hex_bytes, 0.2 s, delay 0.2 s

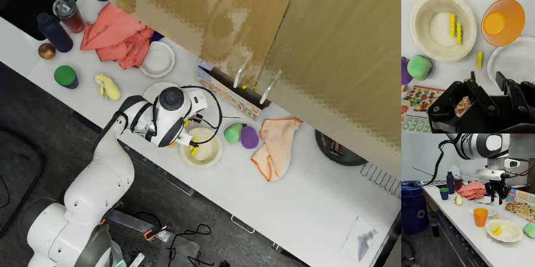R -54 1340 343, 8 99 12, -91 2 42, 45. Camera 1460, 0 98 20, 100 0 0

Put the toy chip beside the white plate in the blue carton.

7CD7F79537E68DA7EAB81
